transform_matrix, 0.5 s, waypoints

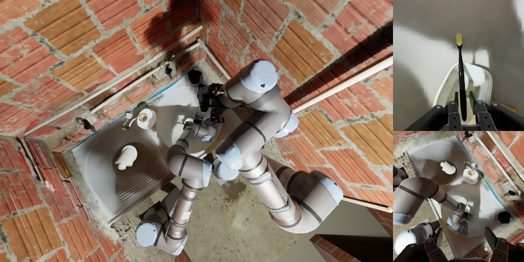R 275 -311 562, 23 26 -94, 86 -50 7, 81. L 403 -306 -174, 41 41 -81, 70 -71 0, 24. Camera 134 -164 1201, 15 -10 -98, -59 -81 -1
right matrix: 0.450 0.863 0.229 0.275 0.827 -0.499 0.259 -0.311 0.338 0.072 -0.938 0.562; gripper: 0.081
left matrix: 0.580 0.701 0.414 0.403 0.567 -0.713 0.413 -0.306 0.585 -0.005 -0.811 -0.174; gripper: 0.024

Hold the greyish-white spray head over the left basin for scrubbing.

right matrix: 0.450 0.863 0.228 0.275 0.826 -0.499 0.260 -0.312 0.338 0.072 -0.938 0.562
left matrix: 0.580 0.701 0.414 0.394 0.567 -0.713 0.413 -0.318 0.585 -0.005 -0.811 -0.037; gripper: 0.025
